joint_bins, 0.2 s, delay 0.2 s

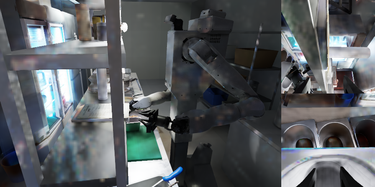R joints -1 2 28 87 -19 -32 -44, 585 -7 180, 78 -17 -61, -13 -99 10, 31. L joints -43 33 30 -115 128 41 8, 394 419 421, 85 -52 1, -1 0 100, 42. Camera 472 1241 856, -9 -94 -34, -100 10 0

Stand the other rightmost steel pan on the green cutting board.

131 126 131 132 118 117 130 199 128 128 128 128 128 128 127 120
